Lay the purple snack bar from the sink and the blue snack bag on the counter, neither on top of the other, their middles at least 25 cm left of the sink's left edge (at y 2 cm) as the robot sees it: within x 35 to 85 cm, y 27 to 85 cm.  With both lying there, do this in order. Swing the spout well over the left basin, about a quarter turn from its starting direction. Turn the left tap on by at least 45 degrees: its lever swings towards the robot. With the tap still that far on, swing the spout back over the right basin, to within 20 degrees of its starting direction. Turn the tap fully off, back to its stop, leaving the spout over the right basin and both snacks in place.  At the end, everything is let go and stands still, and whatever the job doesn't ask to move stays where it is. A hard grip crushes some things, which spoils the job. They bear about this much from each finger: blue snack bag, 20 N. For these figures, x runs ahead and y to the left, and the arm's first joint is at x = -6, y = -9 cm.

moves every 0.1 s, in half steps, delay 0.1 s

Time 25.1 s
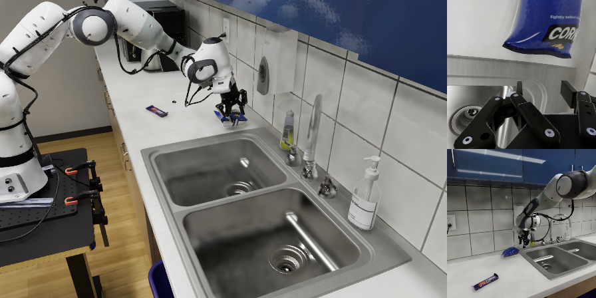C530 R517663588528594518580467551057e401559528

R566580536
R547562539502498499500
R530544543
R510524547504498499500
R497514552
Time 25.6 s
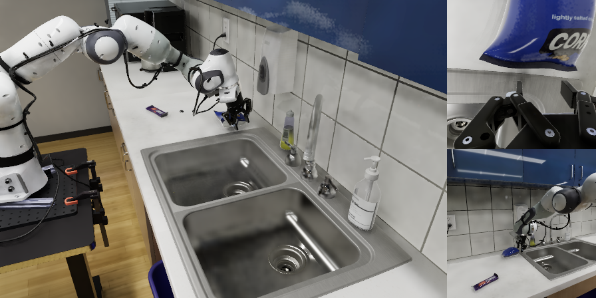C530 R522673593528594518578467552057e404571531

R478508565502498499500
R465508576502498499500
R453510584502496499500
R446510589
R443510585501498497500
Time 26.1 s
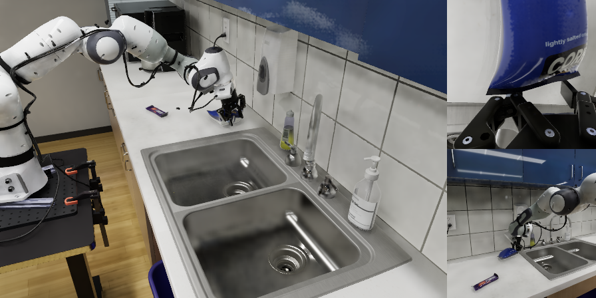C530 R513673608526594521576466556057e401573536

R442510584499498498500
R443510579499498498500
R446508576499498496500
R445506574499498496500
R446506576499498496500
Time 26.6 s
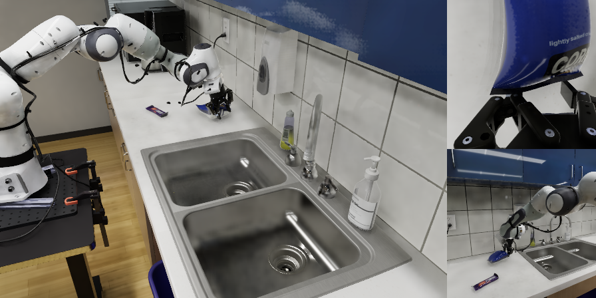C530 R500673625524594523573467560057e396573543

R446506576499498496500
R447508578498498494500
R450508577498498494500
R454508575
R470508561499500496500
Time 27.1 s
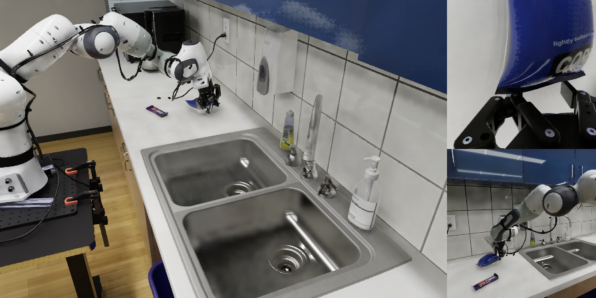C530 R486673640523594524570467563057e391573548

R484510546
R502512525
R515514512
R518514504499504496500
R518514504499504496500
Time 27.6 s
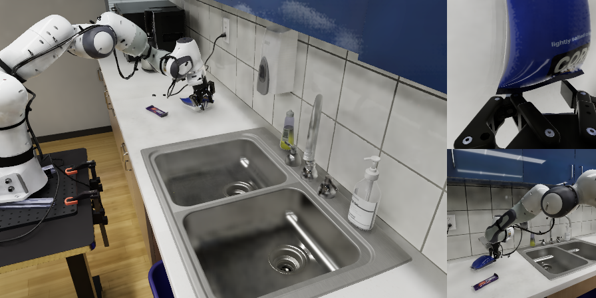C530 R482673646523594524569466564057e388574550

R517514505
R517512505
R515510506
R513502508
R509496507
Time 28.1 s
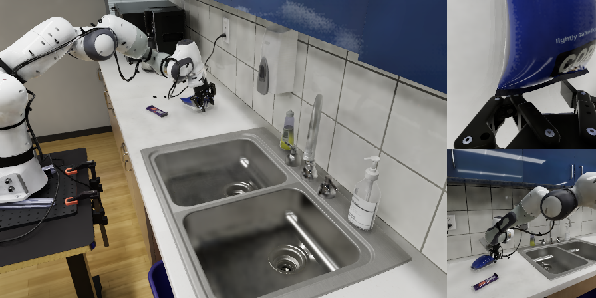C530 R483675645525594523570466563057e389576551

R506492504
R503494501
hold
hold
hold
